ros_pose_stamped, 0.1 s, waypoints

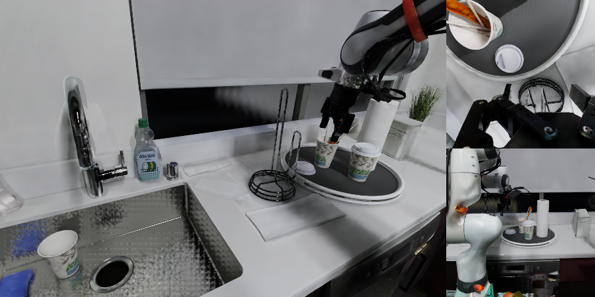R 632 -30 206, 19 0 -98, -92 36 -17, 88. Camera 131 538 441, 85 -34 -41, -36 -93 4
pose: {position: {x: 0.6320, y: -0.0300, z: 0.2058}, orientation: {x: -0.564, y: 0.820, z: -0.052, w: 0.078}}
gripper: {position: 0.0882}

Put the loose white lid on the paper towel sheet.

pose: {position: {x: 0.7010, y: -0.0455, z: 0.1358}, orientation: {x: -0.714, y: 0.700, z: -0.019, w: 0.015}}
